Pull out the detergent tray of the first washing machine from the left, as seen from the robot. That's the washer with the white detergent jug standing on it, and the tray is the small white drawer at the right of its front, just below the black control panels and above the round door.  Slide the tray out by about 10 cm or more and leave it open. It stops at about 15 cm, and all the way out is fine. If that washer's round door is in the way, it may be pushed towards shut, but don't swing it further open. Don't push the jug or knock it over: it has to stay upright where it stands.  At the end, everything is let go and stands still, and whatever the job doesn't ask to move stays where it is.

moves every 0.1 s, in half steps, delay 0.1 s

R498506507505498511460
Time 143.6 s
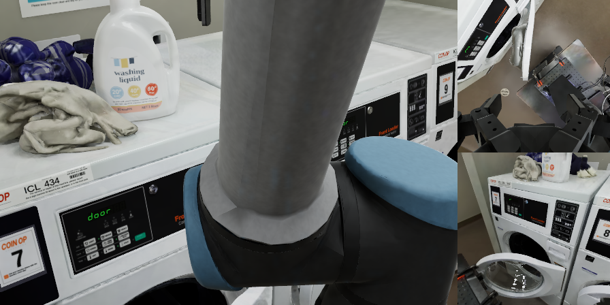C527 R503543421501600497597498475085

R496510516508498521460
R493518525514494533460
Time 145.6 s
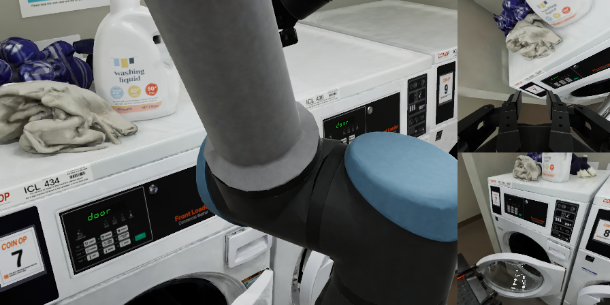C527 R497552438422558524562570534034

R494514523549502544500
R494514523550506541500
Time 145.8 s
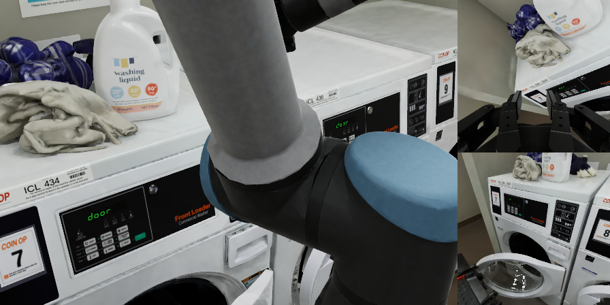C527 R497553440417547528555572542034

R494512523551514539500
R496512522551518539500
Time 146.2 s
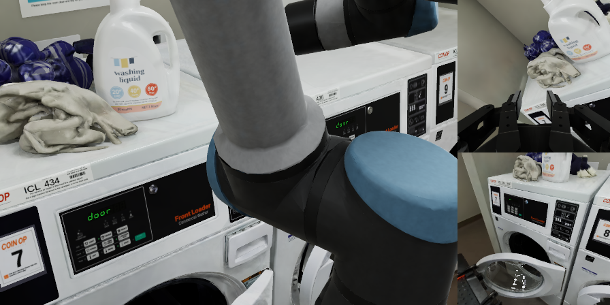C527 R496554442412525539545570556034

R499512517536526523500
R499512517530528518500
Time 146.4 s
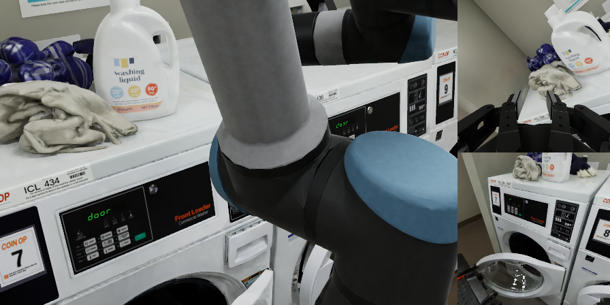C527 R496554444412515546543566561034

R498512515525530513500
R498512515522530510500
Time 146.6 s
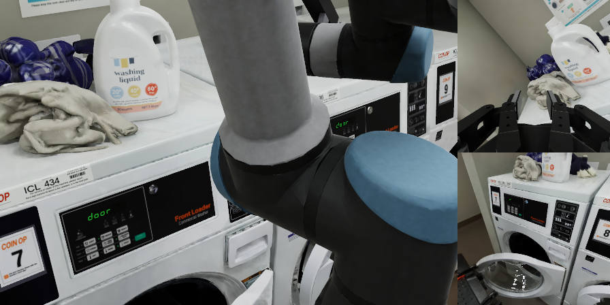C527 R496555445415508551544564563034

R500512513516530506500
R499512511511528503500
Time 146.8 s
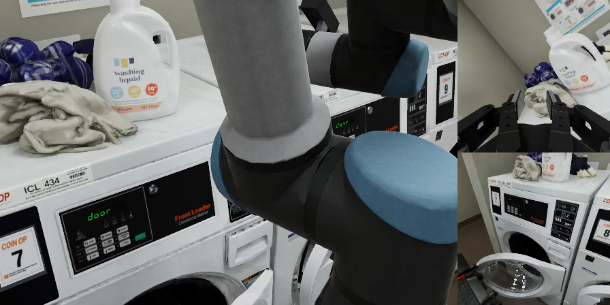C527 R496555446418503557547561564034

R498512509508526500500
R498510507506522498500
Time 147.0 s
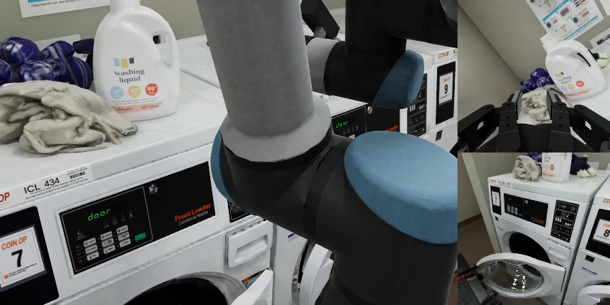C527 R496555447421501562550560563034

R496510507501518496500
R495510506498516492500
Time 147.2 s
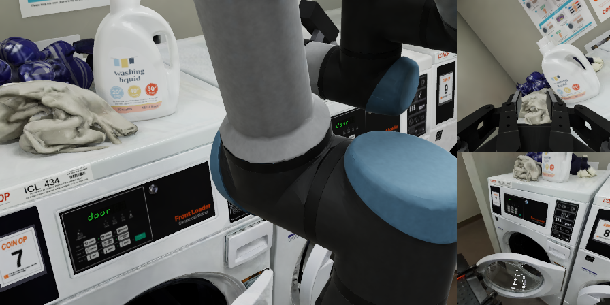C527 R496556447425500566553559561034

R495510506495514489500
R497508505494514487500
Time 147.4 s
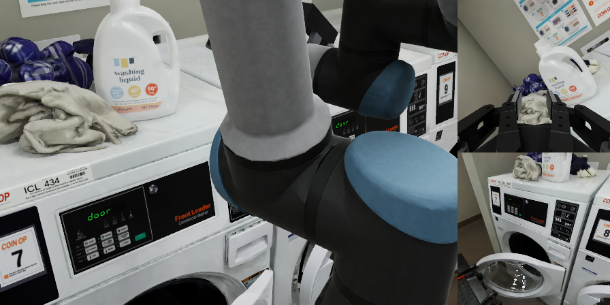C527 R496556448427500568556558559034

R497506505495510489500
R497506505492508488500
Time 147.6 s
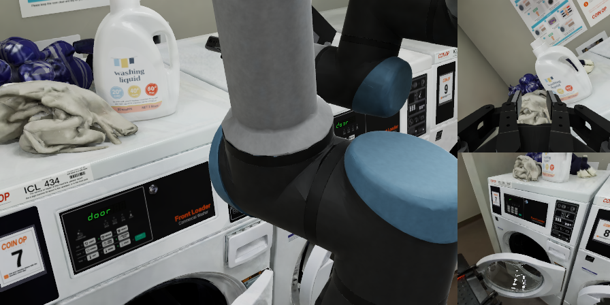C527 R495557448429503571559557557034

R497508505490506486500
R497508505487504483500
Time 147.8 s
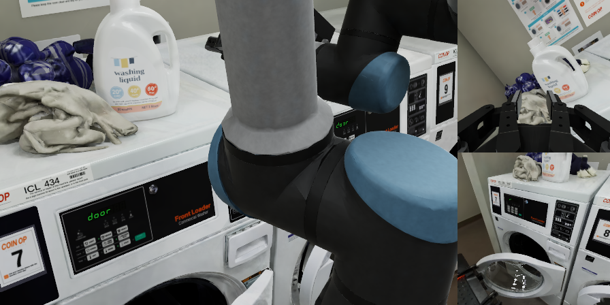C527 R495557449431506572562556555034

R497508505486504481500
R499506502489502484500
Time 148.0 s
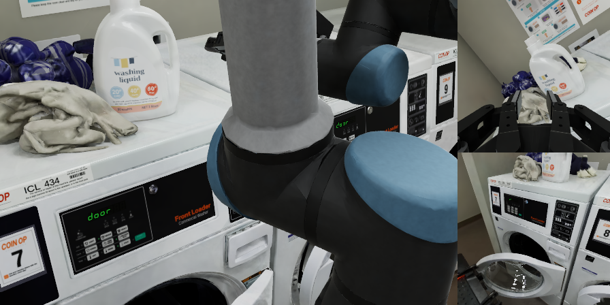C527 R495558449432510573564555553034

R499506502487498483500
R497508503484496482500
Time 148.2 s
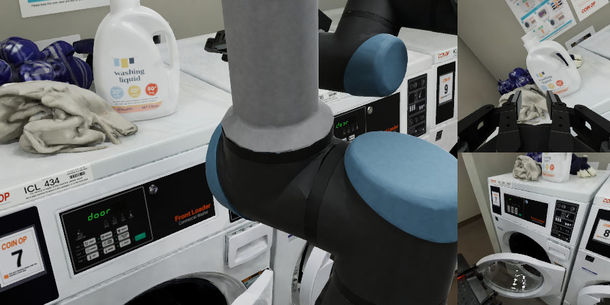C527 R495558449433514573567554551034

R497508503484494480500
R497506503487494483500
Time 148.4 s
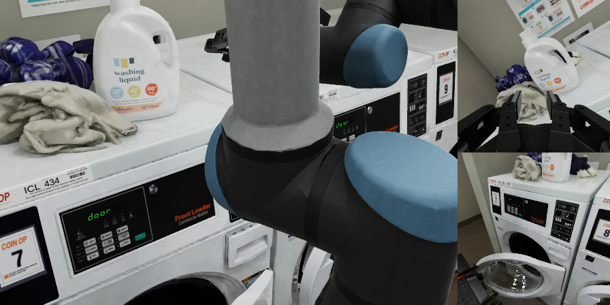C527 R495558450433518572568553550034

R498504501490494488500
R498504499494496493500
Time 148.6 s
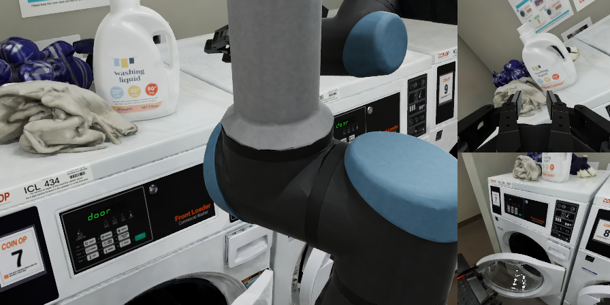C527 R495559450433523570570552549034

hold
hold
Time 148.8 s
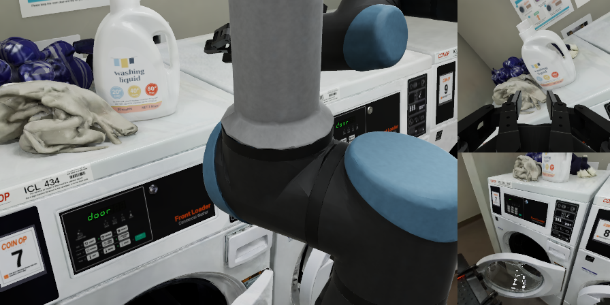C527 R495559450433525569570551549034

hold
R501506504
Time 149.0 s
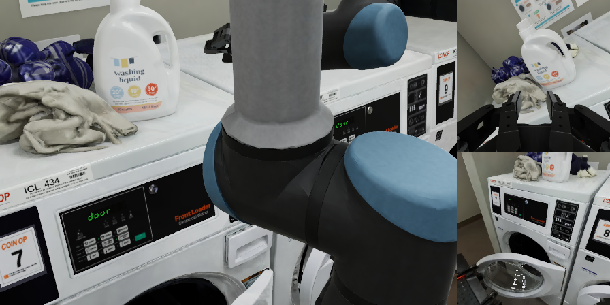C527 R495559450433526569570551549034

R508518514499500498500
R517538530500500494500
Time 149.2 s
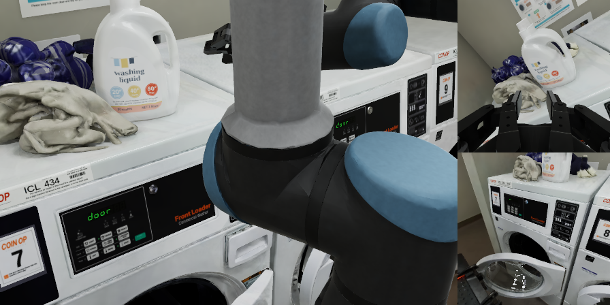C527 R495559450432526569570551549034

R529564550503500489500
R542594571504500484500
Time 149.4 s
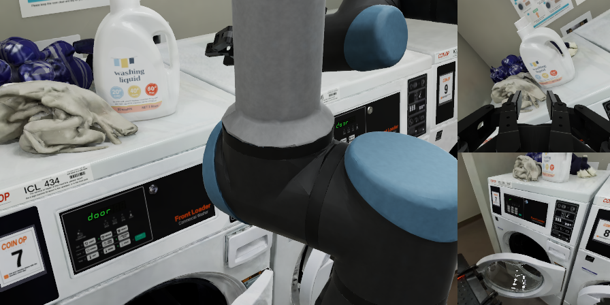C527 R496561451433527569571551549034

R552626589506500479500
R558660604508502477500
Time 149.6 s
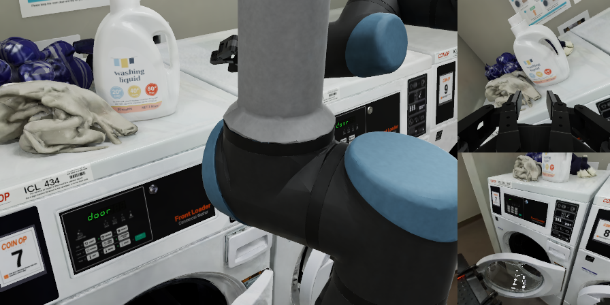C527 R498566455433529569572548549034

R559692614508502472500
R556724619508502471500
